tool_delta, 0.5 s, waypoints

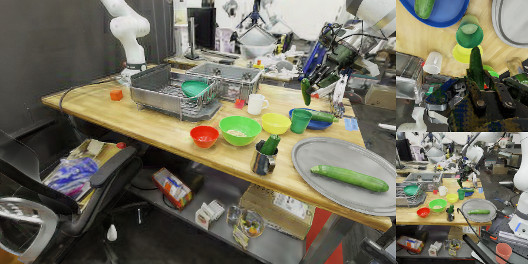R 420 251 692, -54 84 4, -8 0 -100, 28. Camera 444, 1 55 84, 100 -2 0

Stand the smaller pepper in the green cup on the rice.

R497489523498491499500
